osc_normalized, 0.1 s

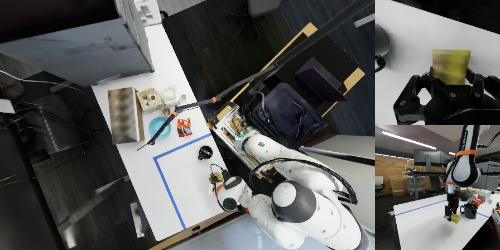R -43 332 70, -1 0 -100, -99 12 1, 76. Camera 377 223 1081, 3 -2 -100, -70 -71 0

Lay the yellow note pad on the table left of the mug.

[-0.006, 0.001, -0.036, 0.000, 0.000, 0.000, 0.19]
